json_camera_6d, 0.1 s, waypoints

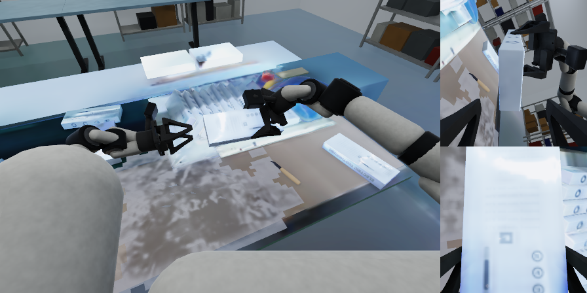R 87 -70 632, -62 41 67, -23 -91 34, 89. L -88 -37 607, 96 -20 18, 10 -37 -92, 63. Base. Camera 583, -1 -69 -72
{"right": {"position": [0.087, -0.070, 0.632], "rotation": [-0.749, -0.059, -0.660, -0.231, -0.910, 0.344], "gripper": 0.089}, "left": {"position": [-0.088, -0.037, 0.607], "rotation": [-0.248, -0.908, 0.337, 0.096, -0.369, -0.924], "gripper": 0.063}, "base": [0.000, 0.000, 0.000]}

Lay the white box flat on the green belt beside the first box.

{"right": {"position": [0.087, -0.071, 0.632], "rotation": [-0.750, -0.060, -0.659, -0.230, -0.910, 0.345], "gripper": 0.070}, "left": {"position": [-0.078, -0.040, 0.611], "rotation": [-0.250, -0.906, 0.341, 0.103, -0.375, -0.921], "gripper": 0.063}, "base": [0.000, 0.000, 0.000]}
